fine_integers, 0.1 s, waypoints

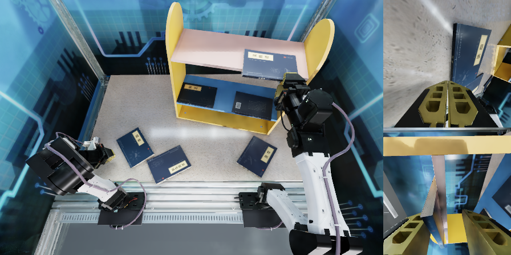R 333 -314 395, 100 1 -6, -6 1 -100, 46. L 199 382 42, 34 -51 -79, 45 -65 61, 0. Camera -113 1 849, 50 0 -86, 0 -100 -1
33324,-31358,39495,-12503,12559,-11628,4558,19897,38204,4160,23880,7360,2507,0

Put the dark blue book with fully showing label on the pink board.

33214,-31250,40610,-12181,12145,-11986,4632,19951,38223,4099,23895,7281,2466,0
